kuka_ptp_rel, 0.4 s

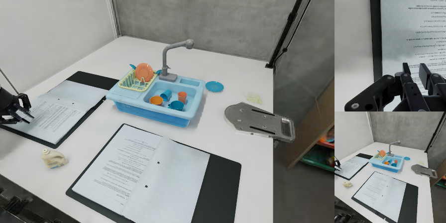R joints 61 45 -16 -126 32 180 109, 455 337 60, 26 2 -96, 96 3 26, 22. Camera 223 -369 559, 67 29 -69, 39 -92 0

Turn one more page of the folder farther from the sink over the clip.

PTP_REL {A1 1.00, A2 0.35, A3 1.32, A4 -2.23, A5 -0.02, A6 2.61, A7 1.84}
GRIP(28.4)
